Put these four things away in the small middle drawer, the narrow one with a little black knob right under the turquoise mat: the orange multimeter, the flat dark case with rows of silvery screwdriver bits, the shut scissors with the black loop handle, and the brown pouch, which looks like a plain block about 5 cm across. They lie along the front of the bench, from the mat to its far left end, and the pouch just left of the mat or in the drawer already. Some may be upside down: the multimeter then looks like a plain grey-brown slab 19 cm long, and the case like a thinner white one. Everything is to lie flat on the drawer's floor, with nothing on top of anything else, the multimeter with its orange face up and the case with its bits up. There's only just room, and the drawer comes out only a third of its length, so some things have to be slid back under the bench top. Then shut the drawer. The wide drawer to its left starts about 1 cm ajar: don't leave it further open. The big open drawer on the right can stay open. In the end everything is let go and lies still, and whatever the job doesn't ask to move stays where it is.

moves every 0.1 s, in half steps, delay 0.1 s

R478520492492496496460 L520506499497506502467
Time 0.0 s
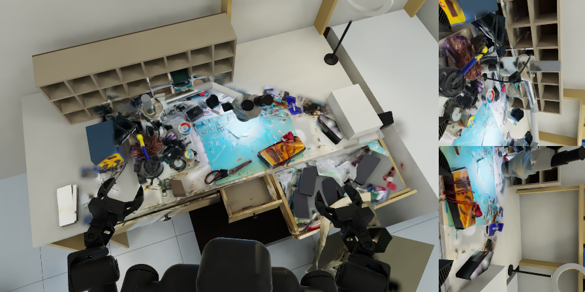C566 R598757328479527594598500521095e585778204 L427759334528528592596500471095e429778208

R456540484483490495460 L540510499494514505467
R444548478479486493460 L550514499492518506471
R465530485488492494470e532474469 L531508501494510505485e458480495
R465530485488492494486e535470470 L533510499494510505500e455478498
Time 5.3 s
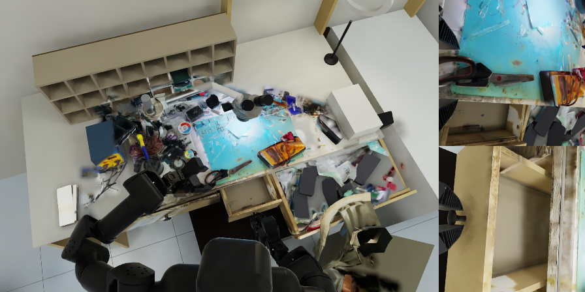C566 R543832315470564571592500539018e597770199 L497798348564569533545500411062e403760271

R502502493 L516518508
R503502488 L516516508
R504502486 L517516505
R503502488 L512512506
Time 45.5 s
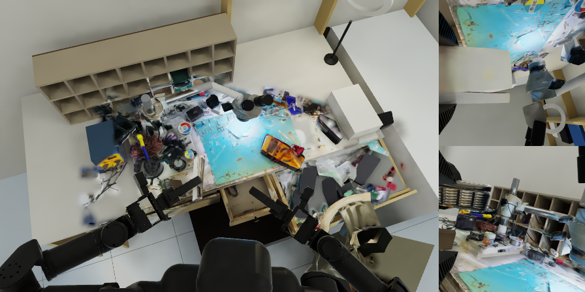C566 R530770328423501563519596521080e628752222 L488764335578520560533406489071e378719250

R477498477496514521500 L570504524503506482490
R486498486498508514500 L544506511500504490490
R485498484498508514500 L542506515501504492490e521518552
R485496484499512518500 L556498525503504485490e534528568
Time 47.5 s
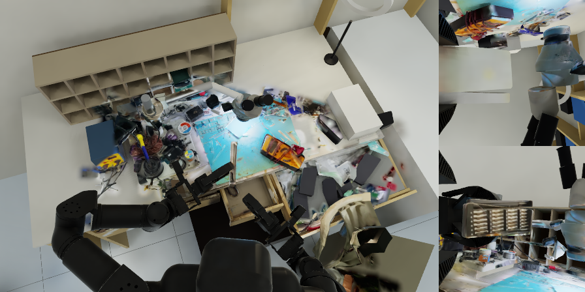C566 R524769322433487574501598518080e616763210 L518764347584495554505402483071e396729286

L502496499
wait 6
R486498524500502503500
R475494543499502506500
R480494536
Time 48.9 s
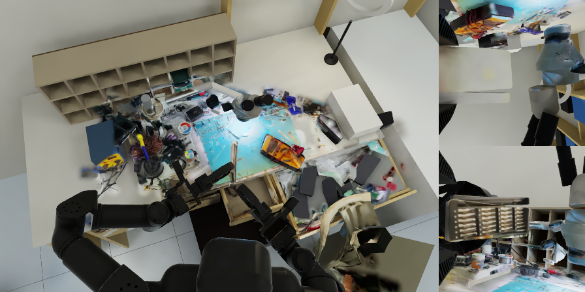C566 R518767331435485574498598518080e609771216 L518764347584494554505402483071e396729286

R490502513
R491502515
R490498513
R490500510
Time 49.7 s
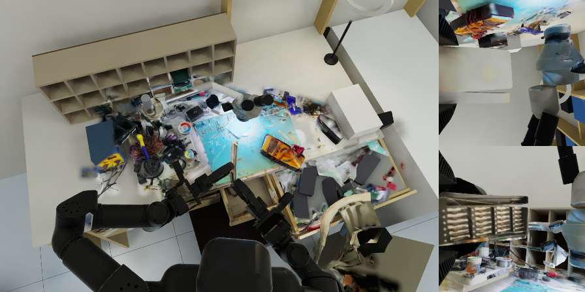C566 R515766335435485575498598518080e605774219 L518764347584494554505402483071e396729286

R497502502
hold
hold
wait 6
R500500500500500500460
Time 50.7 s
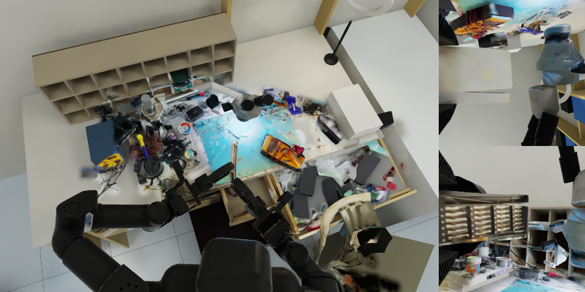C566 R514766335435485575498598518080e604775220 L518764347584494554505402483071e396729286

R500500500500500500460
R500500500500500500460
R500500500500500500460
R500500500500500500460
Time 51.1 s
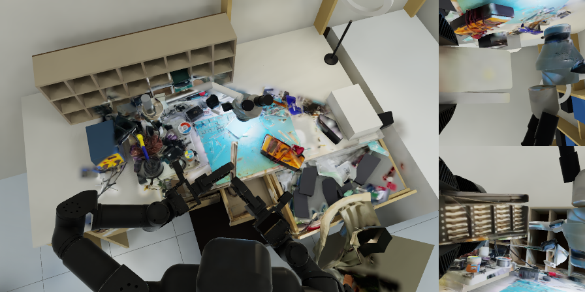C566 R514766335435485575498598517065e604775220 L518764347584494554505402482071e396729286

R500500500500500500460
hold
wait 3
L500500500500500500514
L500500500500500500512
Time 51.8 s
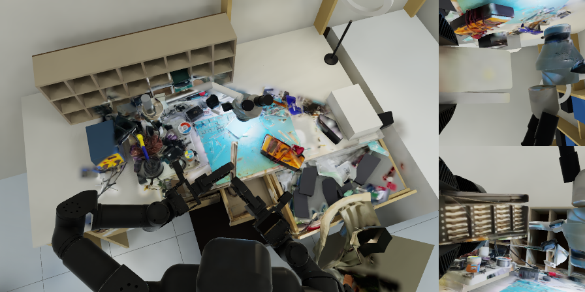C566 R514766335435485575498598517065e604775220 L518764347584494554505402482071e396729286

L500500500500500500510
L500502500498500501505
hold
hold
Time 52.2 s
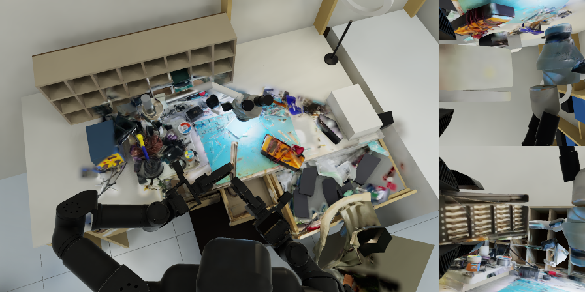C566 R514767335435486575498598517065e604775220 L518764347584494554505402483082e395729285

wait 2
L473502486500500503500
L448504470499500506500
L434508463499498506500
L462504474
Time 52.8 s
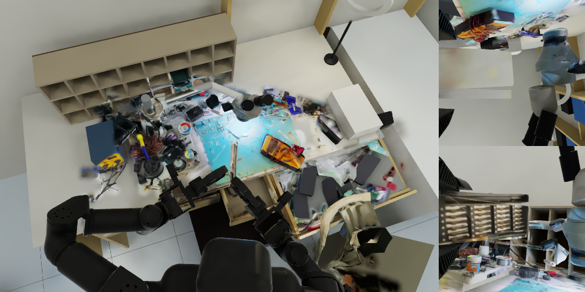C566 R514767335435486575498598517065e606774220 L510764342584497554507402483082e390726279

R512504493499496486490 L461506477494500515500
R524510486496490473490 L448504470491502527500
R523506490497494480490 L453496479495498519500e464482429
R523508490495494478490 L465496482493500521500e473486437
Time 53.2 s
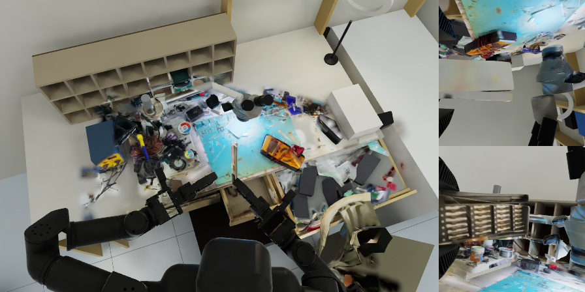C566 R517768334431495572510598516065e613769222 L501766338583510554521403487082e383722266

R529516482493490469490 L461504477489500532500
R538514483494488464490 L452496482492500535500
R533514481493490465490 L455494479492500535500
R532514482494490464490 L455498485492500535500
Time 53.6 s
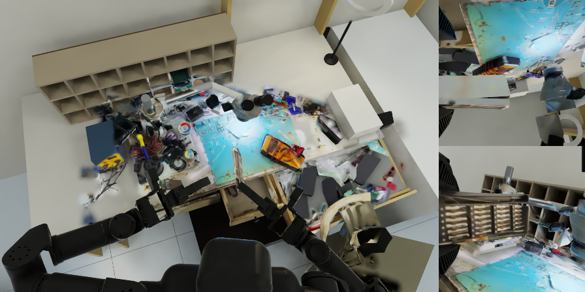C566 R523772330427516567532594512065e623759224 L492768333578536552544410496082e378719254

R531514481494488464490 L459498484492500535500
R532514485495488465490 L460502488492500535500
R530516486495490465490e530452522 L463504489492500535500
R528516488494490464490e524458524 L463508496490500536500
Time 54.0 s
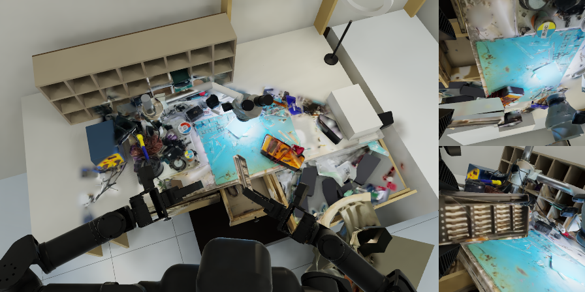C566 R530776326429538559554583511065e632747229 L483770329565559548566425503082e377717249

R527514489494488467490 L466508496489502534500
R527514492495488465490 L469512499492502535500
R528518490494490464490 L468516502492500535500
R524518488494490464490 L474520503489500534500
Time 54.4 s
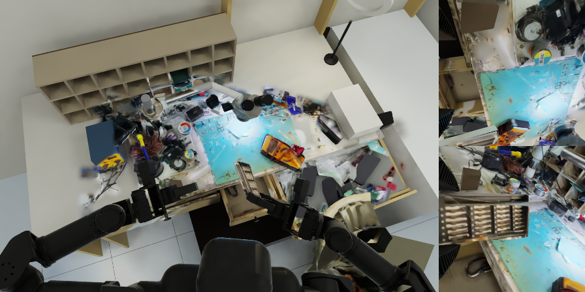C566 R535780323437559551573568512065e636740235 L476774328547578542583446508082e378715254

R523516490495488465490 L475522507490500536500
R521516491494488467490 L476524509490502536500
R526518494494490467490 L477526510489500534500
R523518494494490467490 L477526510489500534500e527506566
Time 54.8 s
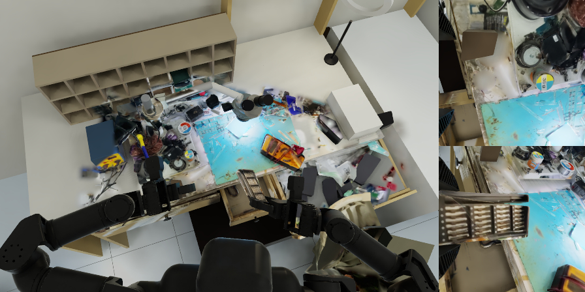C566 R540784319450576542586548516065e636739243 L470779329524591535595470511082e382713266

R523518494495490465490 L477528510489500537500e531510568
R521518494494490467490 L479532506487500536500
R521518494493490469490 L482530507488500533500
R512510498498494481490 L488520504492500519500
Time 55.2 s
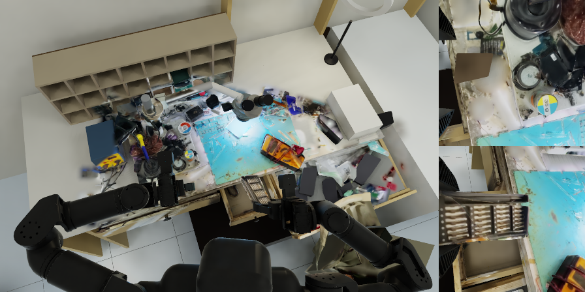C566 R545788317468588535594526522065e632743252 L465785331499596527599497513082e387713278

R513508497498494481490 L497508502498500507500
R518512493495494478490 L497504500
R513512497495494481490
R507508499496496488490 Le501482502
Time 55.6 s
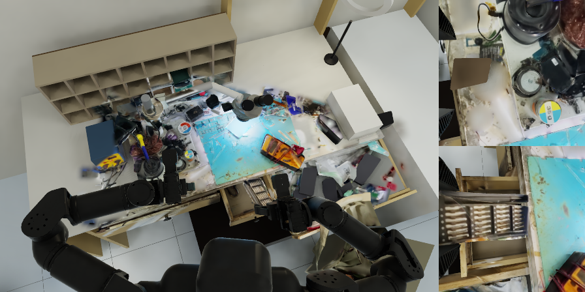C566 R548790316479592532596513525065e630744258 L465786331497596526599500513082e390713281

R506506498497498490490e503476523 Le502478503
R510508497498498488490e506470523
R513508497499496486490
R510508497497496487490
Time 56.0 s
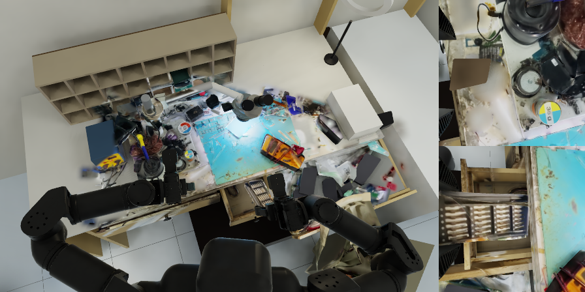C566 R549792315486594530596506527065e630741262 L465786331496596526599500513082e390711281

R509508498497496487490e497482522
R509506498497498490490e502474522
R507502499 Le501482502
R504500502 Le501484502
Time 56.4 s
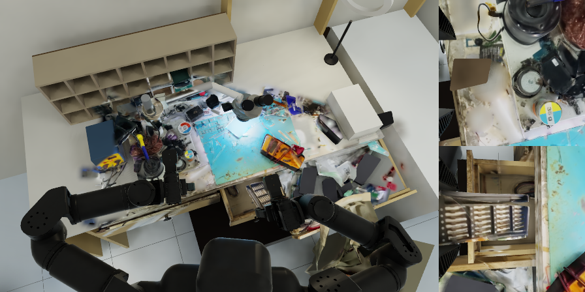C566 R550793314490595528595501530065e629739265 L465786331497597526599500513082e390710282

R505502503
R505502503
R504500502
hold
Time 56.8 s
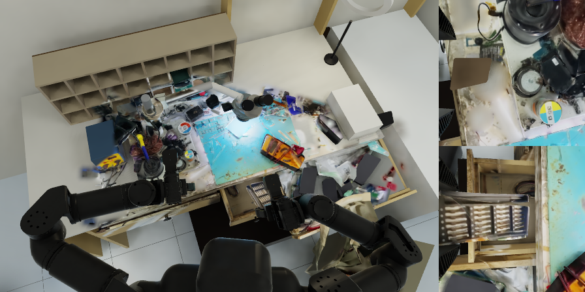C566 R550793314491596528596500530065e629739265 L465786331496597526599500513082e390709282

hold
hold
hold
hold
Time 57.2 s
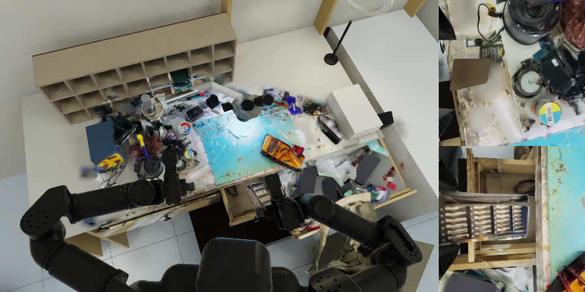C566 R550793314491596528596500529065e629739266 L465786331496596526599500513082e390709282

R501530507496500498490 L500500500500500500482
R498560514493502498490 L500500500500500500482
R494572518492502499490 L500500500500500500485
R492572519493502498490e482514522 L500500500500500500494
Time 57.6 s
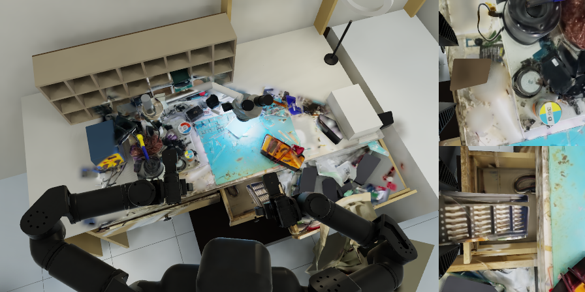C566 R550802317492596525596500528065e627742267 L465786331496596526599500513065e390709282

R491566530499502498490e482510522
R490560539503502500490 Le501484502
R485552545508502504490 Le501482502
R483552547511502504490
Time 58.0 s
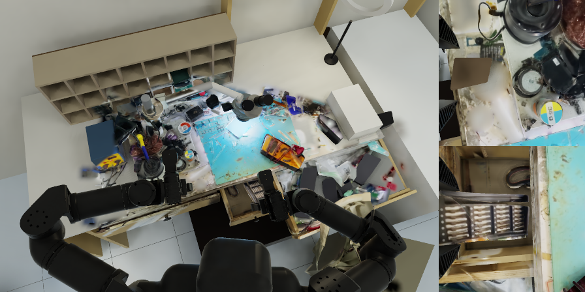C566 R548814326492596528596500527065e623746270 L465786331496596526599500513064e391708282

R482548548514502504490 L496518508500498500500
R481546551517504505490 L495536517500496500500
R483540549518504506490 L494546518499494498500
R482536545518502506490 L492546516499494498500
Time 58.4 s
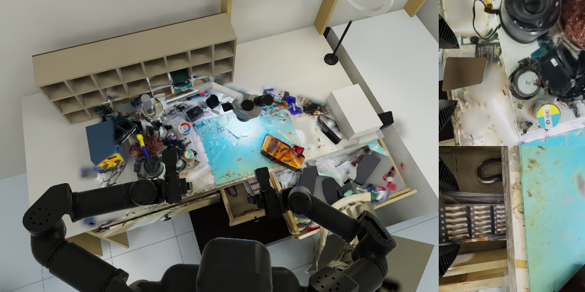C566 R545823337490591541597500525065e619751271 L465791334497596526599499515064e391709283

R484532544518502503490 L491546515
R482532545519502505490 L494548515
R482532545521502507490 L496530508
R484532544519502505490 L496512501
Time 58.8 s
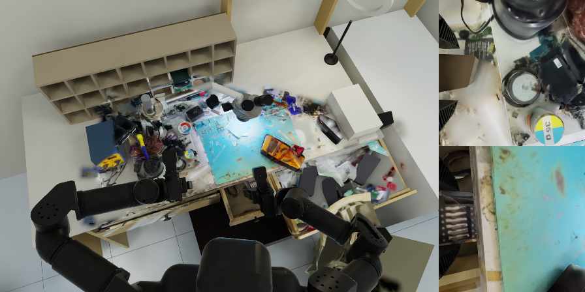C566 R542828348487583555597500523065e615756270 L464799336496597526599499516064e393711285

R483532537518502503490
R487528531517502505490e480530488
R490524523511500504490 Le505486506
R494514512507500502490 Le505484506
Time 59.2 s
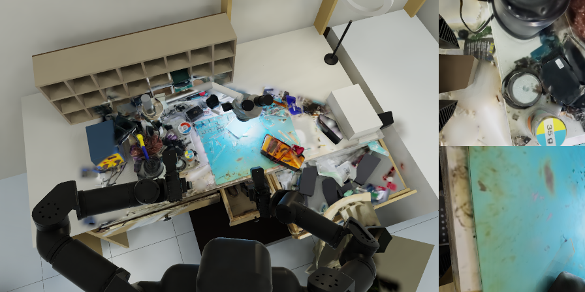C566 R539834355486576564598500522065e612760269 L464800336496597526599499517064e393711286

R496510511507502502490
R492514509508500504490
R493516508507500502490
R495514507506500501490
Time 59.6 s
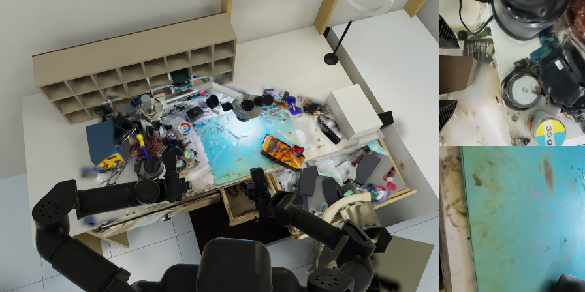C566 R539835358485572568598500521065e610762268 L463799336496597526599499516064e393710286

R492510506506500501490
R494510505506500501490
R494510505505500503490
R495510507505500503490
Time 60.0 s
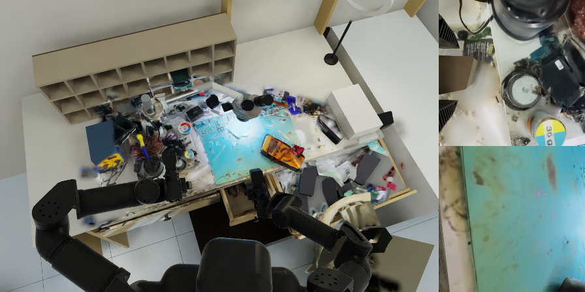C566 R538837360485568571598500521065e609764267 L463799336496597526599499516064e393709286

R497508502
R496504498
R496500498
R496500498
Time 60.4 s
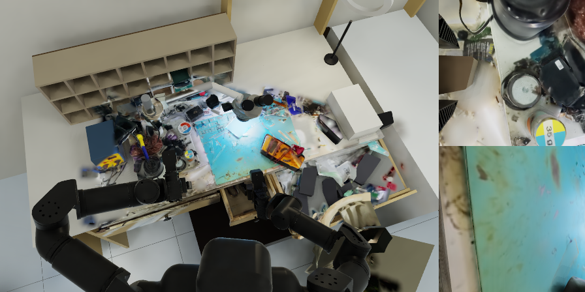C566 R538838361485568572598500521065e609764267 L463799336496597526599499516064e393709286

R496500498
R496500498
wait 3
R498500501500500500514 L500500500500500500460
R498500501500500500508 L500500500500500500460
R500500500500500500506 L500500500500500500460
L500500500500500500463
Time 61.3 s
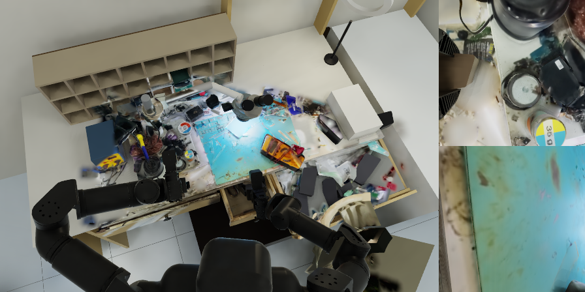C566 R537838361484567572598500521073e608765267 L464799336496596526599499516031e393709286

L500502500500500500470
L500502500500500500470
L500502500500500500470
R507480479
R510458458
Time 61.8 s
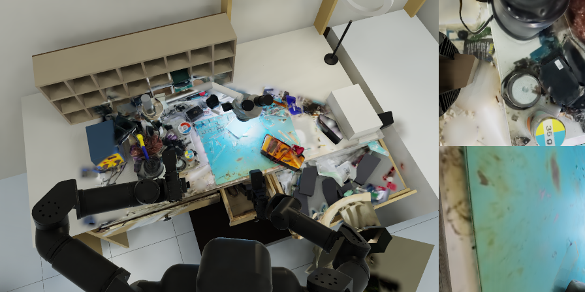C566 R538836359485567572598500521073e610764266 L464799336496596526599499516031e393709286

R506460457
R504460456
R508454453
R506458459
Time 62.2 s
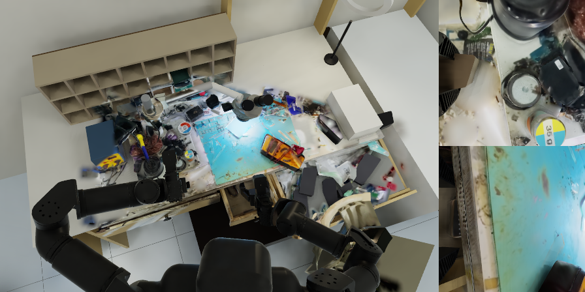C566 R541827351485567572598500521073e617759262 L464799336496596526599499516031e393709286

R512444460497492500500 L511476494498506501490
R520424458493486498500 L521452488498514501490
R527414476496484498500e548444483 L531456488503522500490
R521420488499484498500e539450484 L534478488503524500490
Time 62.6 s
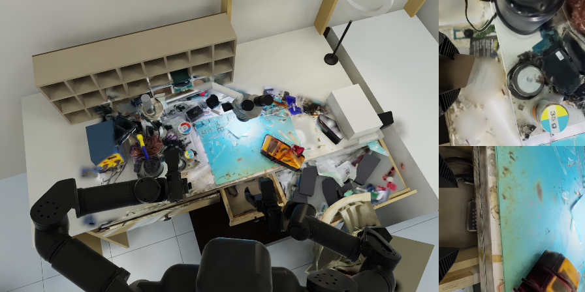C566 R544814343480570568596500529073e626750259 L467794334498597526600500508031e394707287

R524432488496484498500 L536492481500526500490
R528432500496480498500 L539490482502526499490
R536430513496478498500 L539490482503528500490
R537438517498480497500 L535492483501526502490
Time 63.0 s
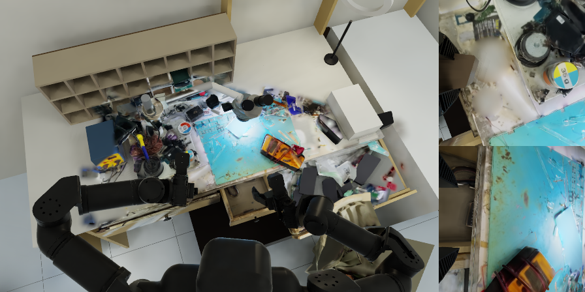C566 R550801341471574561591501542073e632739257 L475793330503597525599500489031e397705289

R539450533499478498500 L539492484501526502490
R542462546497472500500 L546492484502530499490
R543472548499482498500 L537492489502524499490
R540482550499484498500 L532494492501522502490
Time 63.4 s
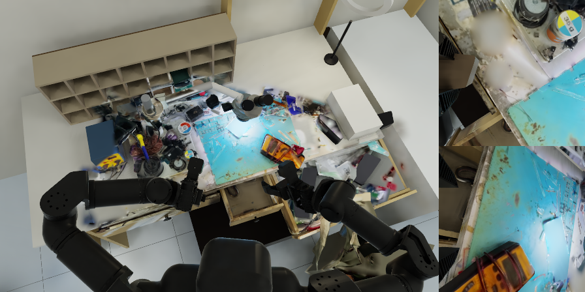C566 R557793348461575554582502557073e635731258 L483792326508597524596499471031e401704293

R538492557497476500500 L541494493501526502490
R539492558497480500500 L539494494503524500490
R538494557496480501500 L541494500503522500490e527504522
R537496560496476501500e480512536 L547496501500526500490e534504527
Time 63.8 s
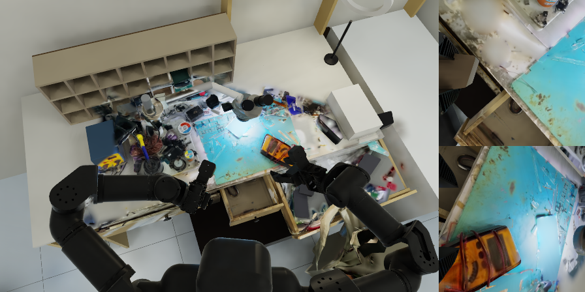C566 R563792358451576543570504571073e633730263 L491792324512597523589500455031e407702298

R536496558497480500500e480512536 L546498499500524500490
R533496558498480501500 L547500504503524500490
R537496563497476502500 L553502506502526499490
R538498557496480501500 L550502509500524500490
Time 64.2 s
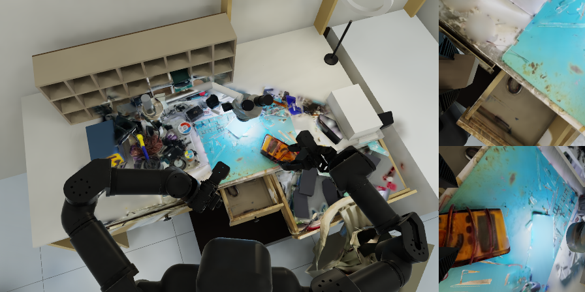C566 R570791370444576532555506583073e629731270 L502792324517597520579499438031e415702303

R523500533499492498500 L554502513501526502490
R510500513 L565504514503530500490
L548502513503522500490e547510521
L546514512500522500490e545520518
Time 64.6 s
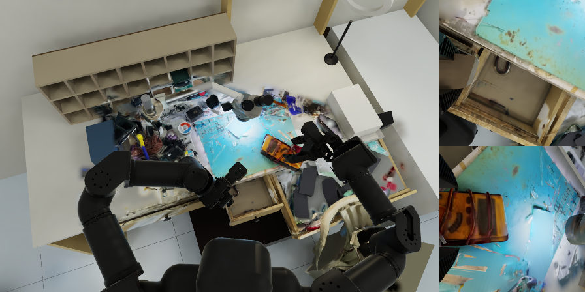C566 R573790374443577530553506585073e626731275 L513793325520597517566500425031e427702309

L551528513500524500490
L546526509500522500490
L526528507500514500490
L515530509501510502490
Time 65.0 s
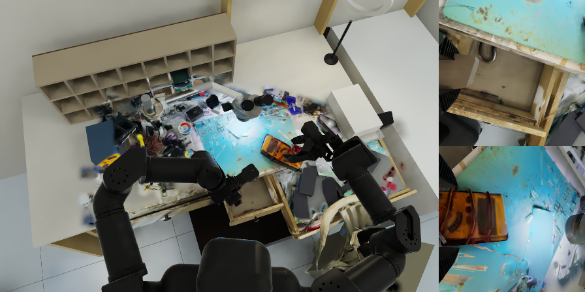C566 R573791374443577530552506585073e626731275 L521799327523596514554500416031e435706312

L511532504501508502490
L508526504500506500490
L505520503
L502514503501504502490e504522502
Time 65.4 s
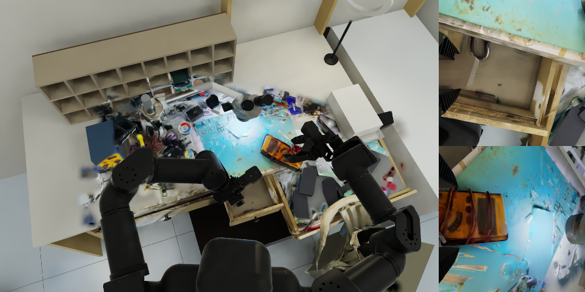C566 R573791374443577530552506585073e626731275 L523804328523596513550499414031e438709313

L504512502e504522502
L506510501500502500490
L504508505
L502508503500504500490
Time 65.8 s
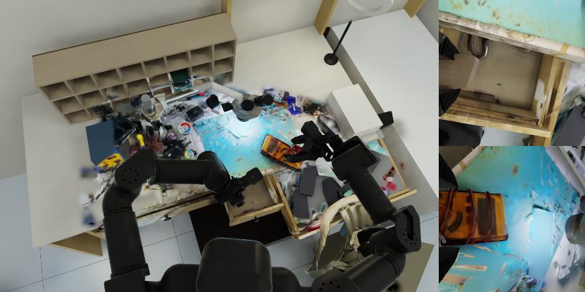C566 R573791374443577530552506585073e626731275 L524807328523597513548500413031e439712313

L502510503
L501506502
hold
hold
